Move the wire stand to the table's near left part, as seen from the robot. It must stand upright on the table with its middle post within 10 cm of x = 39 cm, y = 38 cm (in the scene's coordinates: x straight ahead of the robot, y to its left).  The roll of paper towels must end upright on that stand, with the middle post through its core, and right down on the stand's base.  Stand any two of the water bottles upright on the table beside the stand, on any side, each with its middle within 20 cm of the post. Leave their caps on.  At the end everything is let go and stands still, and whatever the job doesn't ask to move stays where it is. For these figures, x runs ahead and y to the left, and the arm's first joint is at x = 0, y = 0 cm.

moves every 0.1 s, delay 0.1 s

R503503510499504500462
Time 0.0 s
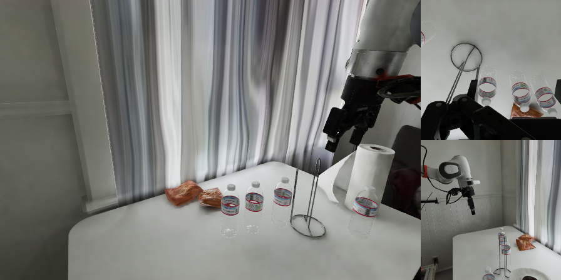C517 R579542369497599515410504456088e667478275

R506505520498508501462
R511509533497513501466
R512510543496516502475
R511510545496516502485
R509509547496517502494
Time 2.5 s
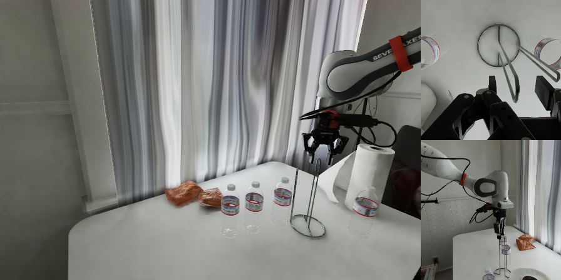C517 R593571414499600498402500518050e647472312

R503507503
R503504503
R503502503
R503501503
R503500502
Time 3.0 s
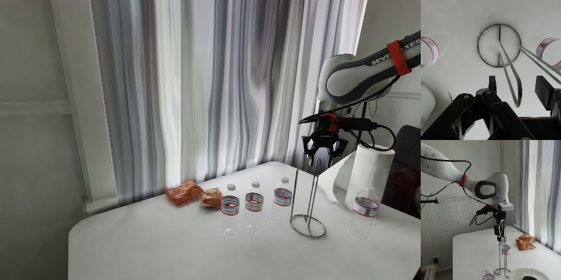C517 R594573414500600499402500519050e647472313

R502500501
hold
hold
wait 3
R499497500500499500492
R498496500500499500492
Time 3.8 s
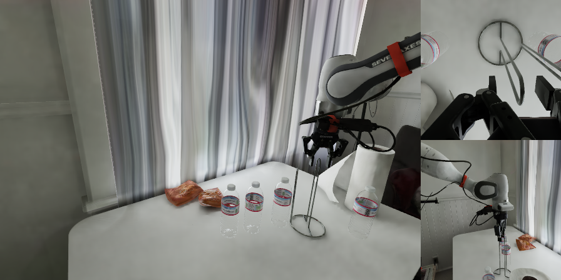C517 R594573415500600500402500519049e647472313

R499496500500499500460
R498496500500499500460
R498496500500499500461
R498496500500499500471
R498496500500499500480
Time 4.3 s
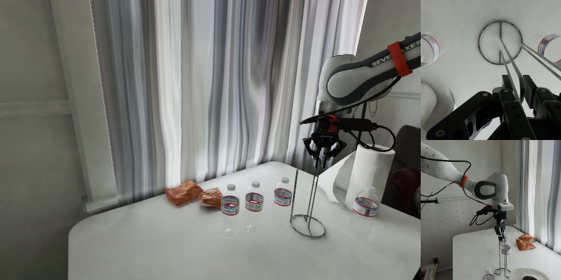C517 R594573415500600500402500519015e647472312

R498497500500499500490
R499497500500499500494
R499497500500500500494
R499497500500500500494
R499497500
R500498500
hold
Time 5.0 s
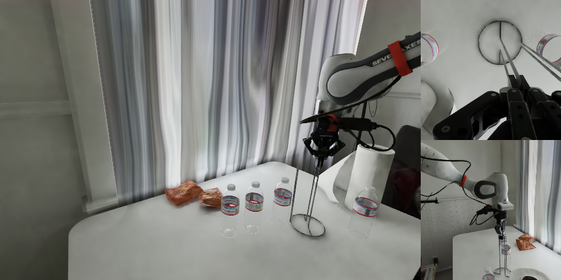C517 R594573415500600501402500519006e647472312

hold
R501495499
R501490499
R501479499
R501471498
R501475498
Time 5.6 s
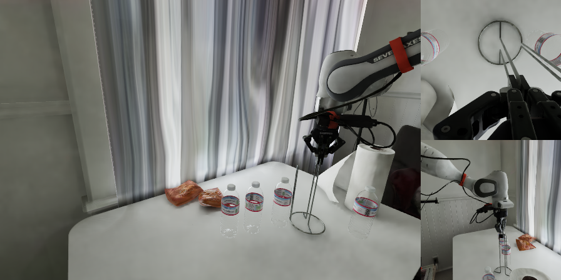C517 R594569416500600501402500519006e647472312

R501484498
R501494498
hold
R501503499
R500503500
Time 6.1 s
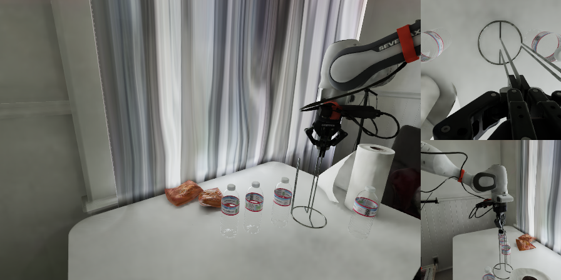C517 R594564415500600501402500519006e648471310

R500502500
R499502501
R499502501
R499502501
R499501501
hold
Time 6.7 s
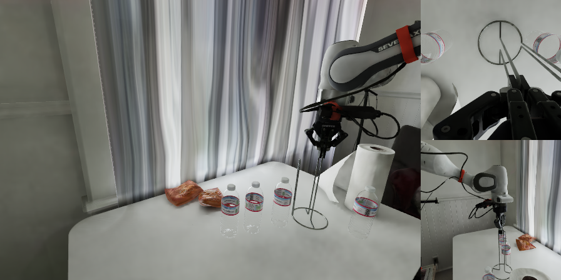C517 R594564415501600500402501519006e648471310

R499499501
R498499501
R498499501
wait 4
R502500489500498500494
R504499479500496500494
R503498464500493500494
R504497451500491500494
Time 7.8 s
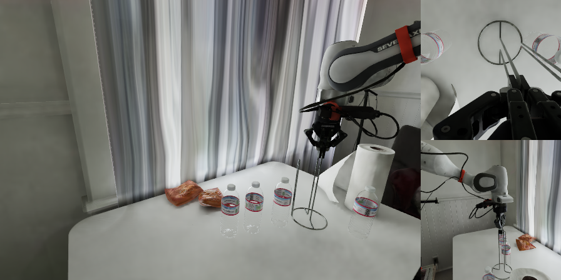C517 R593565414500600500402500518006e648471309

R504496445500491500494
R500495442501491500494
R495495442502491500494
R491496442502490500494
R494498454502492500494
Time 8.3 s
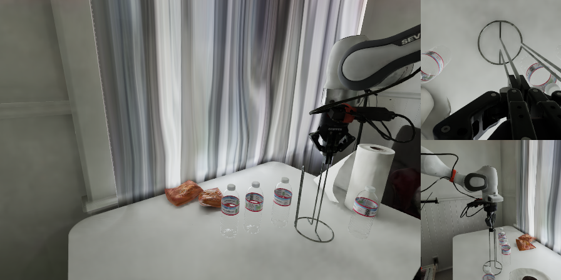C517 R590563398500600499400500507006e652471299

R491499457502492500494
R488499458501492500494
R483500456501491499494
R487500463501493499494
R485500464502492499494
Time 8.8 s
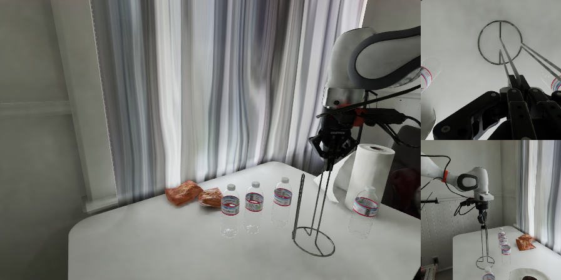C517 R582562384499600499400499497006e655472292

R483499464502493499494
R479499461501492499494
R484499467501494499494
R482499468501494499494
R480499468502495499494
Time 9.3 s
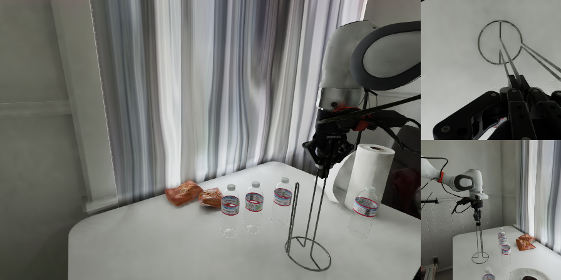C517 R572562372500600499401499485006e656473289

R475498466502494499494
R479498472502496499494
R476497473502495499494
R473497474501495500494
R467498472501494500494
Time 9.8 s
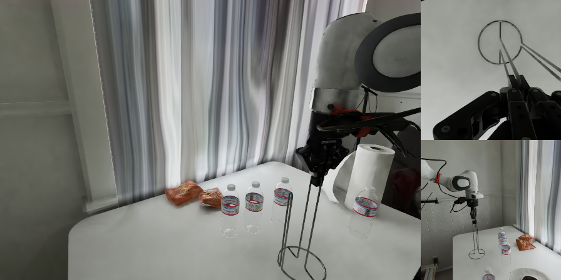C517 R563561362500600500403500476006e656473288

R472500478500496499494
R469501478500495499494
R467502478500495499494
R462502475500494499494
R468502480500496499494
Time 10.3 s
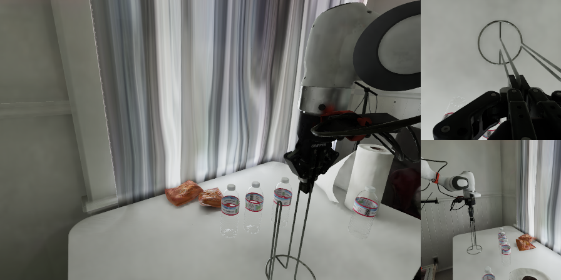C517 R551560352499600500406499467006e653472291

R466503480501495499494
R465504480501495499494
R461505479501494499494
R467505484502495499494
R466507485502495499494
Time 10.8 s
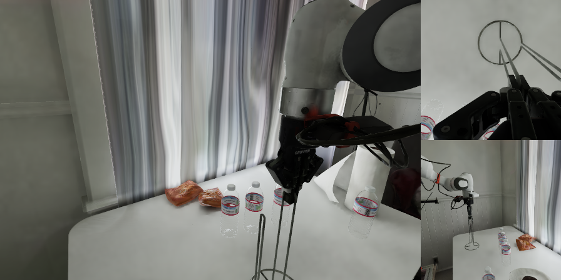C517 R539561342499600498409499458006e648472296

R464509486503494499494
R462510485503494500494
R467510488503495500494
R472513491503497501494
R477515495
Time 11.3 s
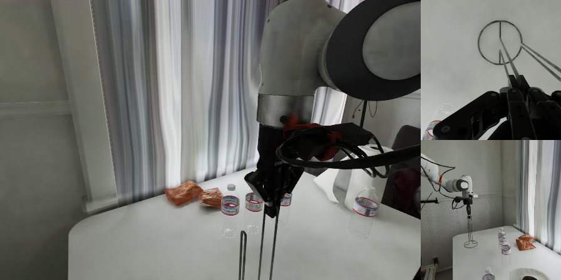C517 R528563335501600498413499451006e641472302

R481516498
R484515498
R486513498503500500494
R490512500
R492511501503500501494
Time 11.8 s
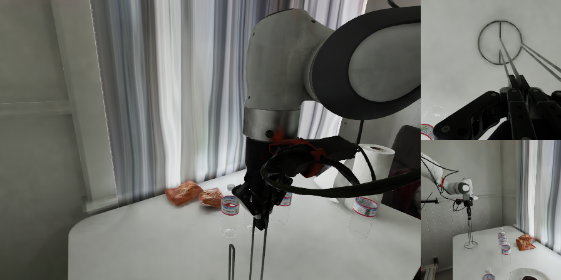C517 R523568333501600498414500449006e636473306

R494511503503501501494
R495511503503501501494
R497511503504501501494
R497508502504501501494
R498506502504501502494
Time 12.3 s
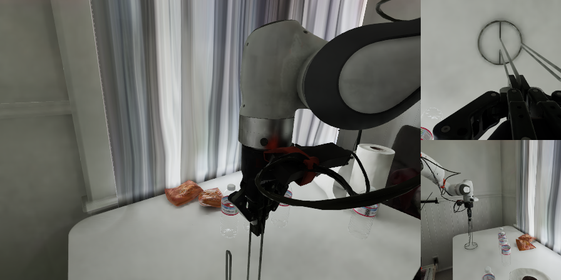C517 R522571333501600497414500449006e634473308

R499504502504501502494
R499503502504501502494
R500504502504501501494
R500504502504501501494
R501504501503501501494
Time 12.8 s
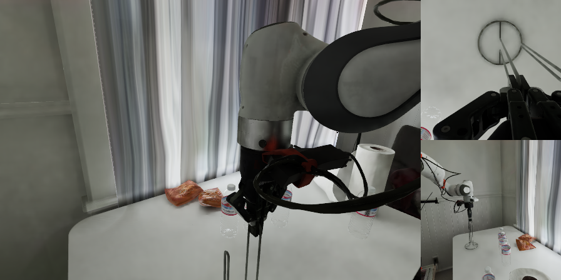C517 R521572333501600498414499449006e634473308

R502503501
R502501502
R503499502
R503499502
R503499502
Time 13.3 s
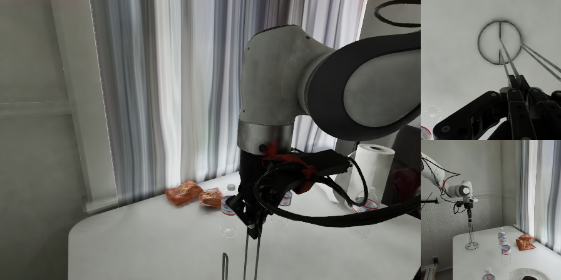C517 R521573333500600500414500449006e634473308

R503499502
R502499502
hold
hold
hold
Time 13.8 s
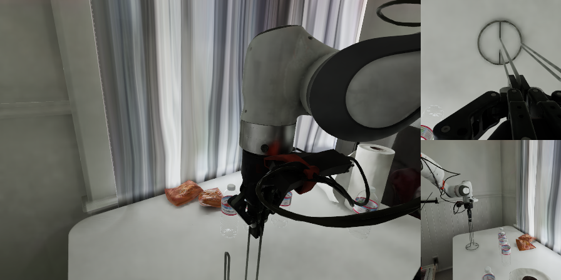C517 R522573334500600500413500450006e634473308

hold
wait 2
R499499499500500500524
R499499499500500500524
R499499500500500500523
R500500500500500500514
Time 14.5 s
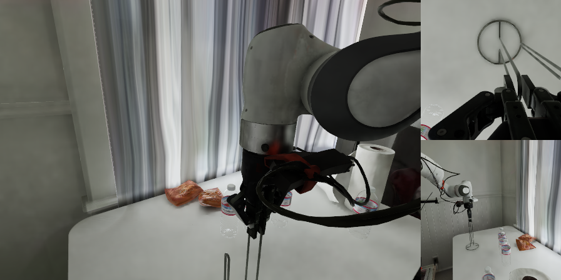C517 R521572333500600501414500450020e635473307

R500501500499500499505
R500502500
R500502499
R500502499
R500502499
R500502499
R500502499
R500502499
R499490499
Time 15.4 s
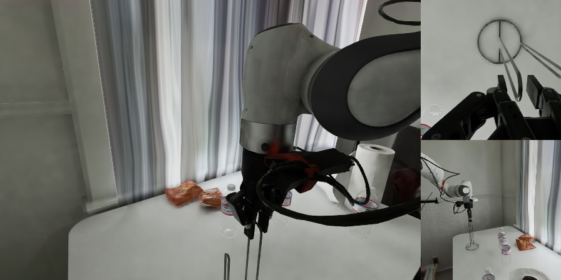C517 R521572334500600500413500450030e635473307

R499478499
R507462505
R515451511
R528456519500500501535
R537464525500501501535
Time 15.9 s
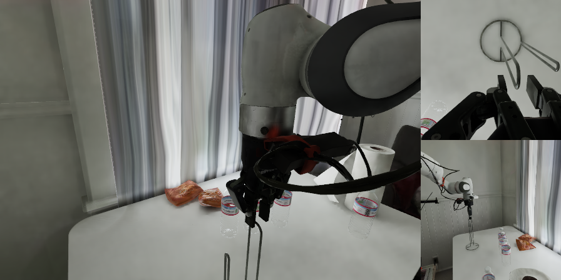C517 R522565335501600500413501450032e636473306

R543474527500501501531
R538484521500501501523
R539490520500501501514
R542493520500501501505
R545493523
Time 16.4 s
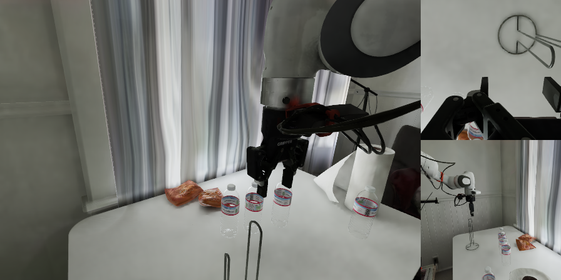C517 R532556344501600500413501451066e642472301

R539493519
R540493519
R541494519
R545494522500501502500
R538495517
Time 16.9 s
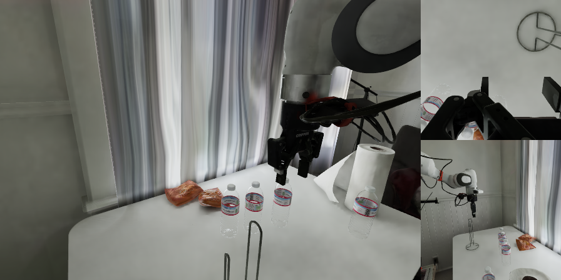C517 R546555355502600500412502452065e648472296

R539495518
R540495518
R543496521
R537496517500501502500
R538496518
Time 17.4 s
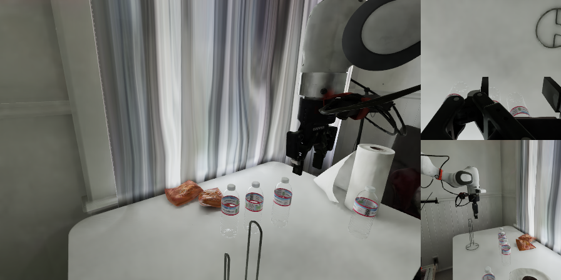C517 R558554364502600500411502454065e653472292

R539496519
R543497522
R537497519
R539497520501500501500
R540498521
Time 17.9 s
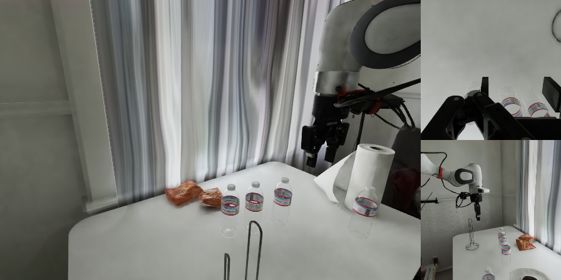C517 R570553372501600499411500455065e656473290

R544498524501500500500
R538498519
R538498520501500501500
R539498521
R543498524502500501500
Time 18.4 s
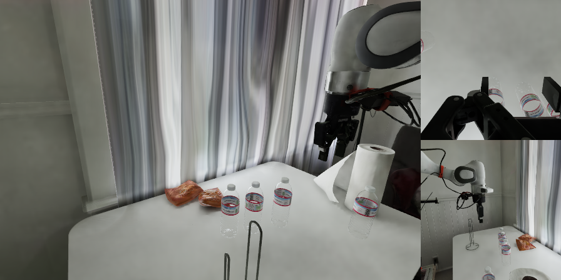C517 R582553381501600499410500457065e658473289

R536498519
R537498519
R537498520501500500500
R541498524
R535498519
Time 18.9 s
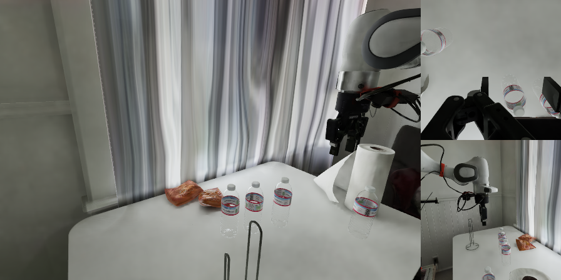C517 R593552389501600499409500458065e659473289

R535498521
R535498522501500501500
R538498526
R532498523
R532498526
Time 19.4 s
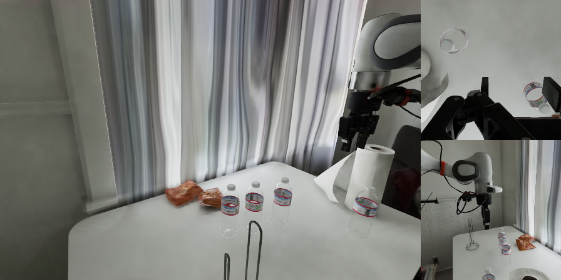C517 R608552398500600499409500460065e659473290

R532498529501500500500
R535498533
R529499529
R530499531
R532499532
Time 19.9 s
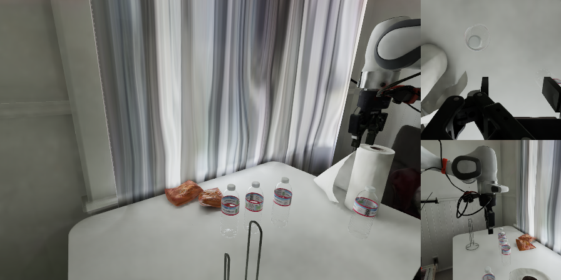C517 R620552406500600499408500461065e659472293

R536499535502500500500
R530499530
R531499532
R532499533
R536499537502500500500
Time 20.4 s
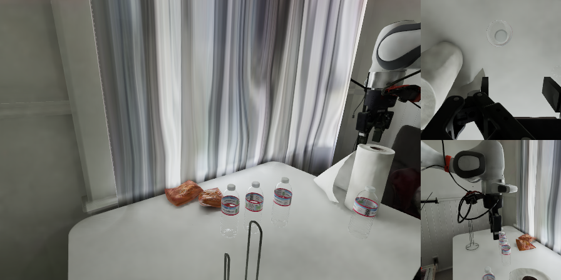C517 R631552413500600498407500462065e658472298

R530499533
R531500534
R532500535
R536500538
R531500533502500500500
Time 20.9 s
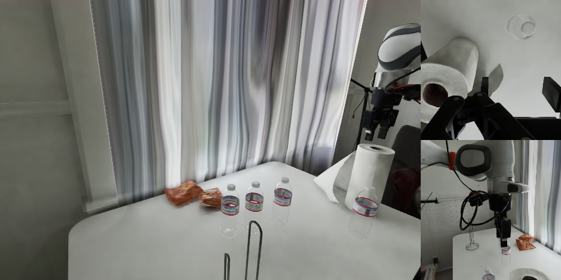C517 R644551423500600498407499463065e657471305

R532501534
R533501535
R536501538
R529501533
R530502534502500501500
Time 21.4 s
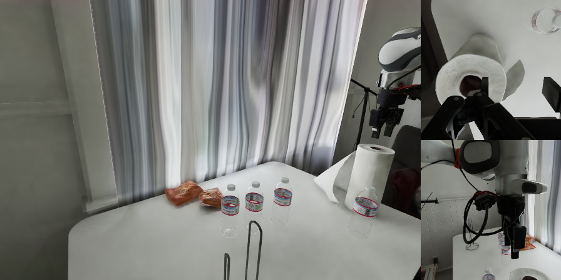C517 R657552432501600498407501464065e656472314

R530502535
R532502537502501502500
R528502533
R525504530
R521505526
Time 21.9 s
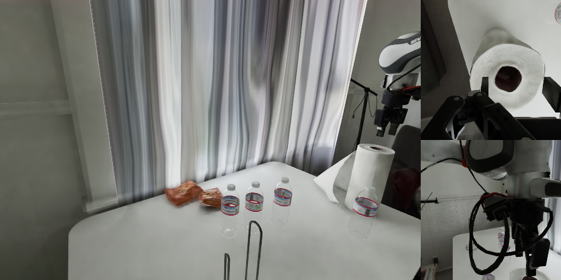C517 R669553441501600498406500465065e655473323

R517505524
R515504521
R512503519
R510502517
R509502515
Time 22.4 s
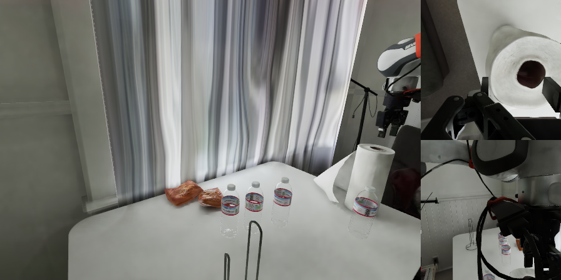C517 R675556447501600498406500466065e655475330

R509501514
R509501514
R509501514
R507500512
R505500510
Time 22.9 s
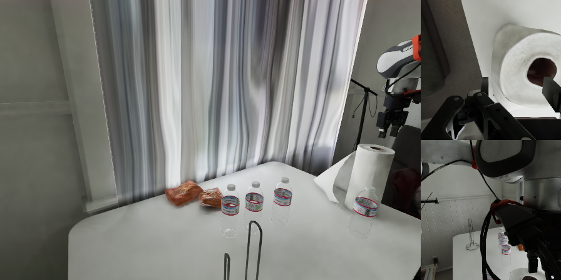C517 R677557449501600498406500466065e655476333

R503499509
R501498508
R501498507503500501500
R501498507
R501498507
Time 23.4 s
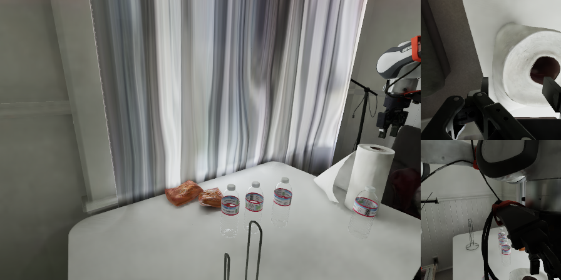C517 R678557450500600498406500466065e655477333

R501499505
R500500503
R499501502
R498501501
hold
